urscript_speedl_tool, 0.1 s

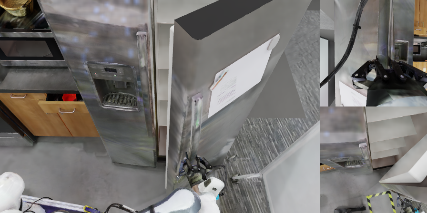R 130 1042 406, -12 33 94, -99 0 -13, 35. Camera 1327, 0 85 53, 100 0 0

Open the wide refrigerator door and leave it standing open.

speedl(in_tool([0.003, -0.008, -0.008, 0.00, 0.00, 0.00]), a=5)
rq_move(255)
